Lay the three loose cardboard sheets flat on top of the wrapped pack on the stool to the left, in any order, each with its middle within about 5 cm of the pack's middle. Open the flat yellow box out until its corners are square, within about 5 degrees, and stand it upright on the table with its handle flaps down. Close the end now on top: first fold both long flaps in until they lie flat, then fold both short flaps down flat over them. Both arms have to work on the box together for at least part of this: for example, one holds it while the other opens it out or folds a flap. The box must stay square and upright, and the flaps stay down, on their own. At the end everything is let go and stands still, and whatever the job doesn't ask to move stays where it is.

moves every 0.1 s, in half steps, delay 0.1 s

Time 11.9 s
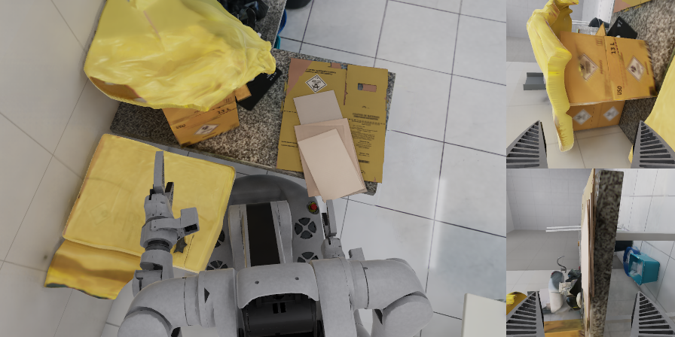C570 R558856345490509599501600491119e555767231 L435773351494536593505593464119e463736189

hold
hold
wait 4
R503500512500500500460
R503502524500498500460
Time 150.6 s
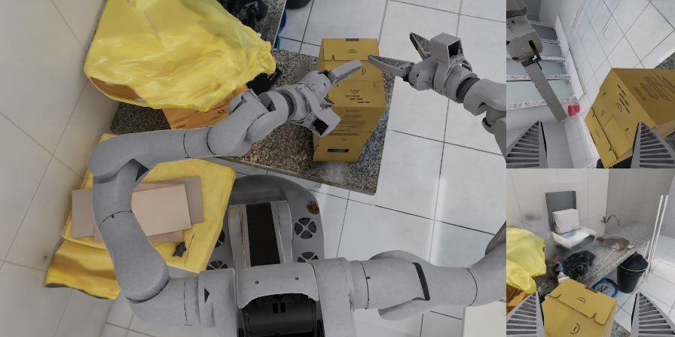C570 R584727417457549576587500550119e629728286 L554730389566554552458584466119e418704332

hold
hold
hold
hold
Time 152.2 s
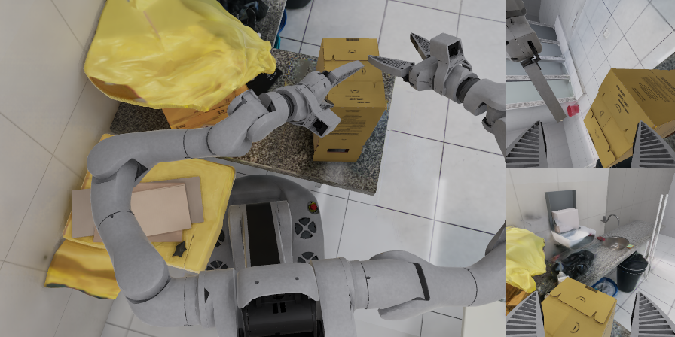C570 R584727417457549575587500550119e629727286 L554730389566554551458584465119e418704332

done
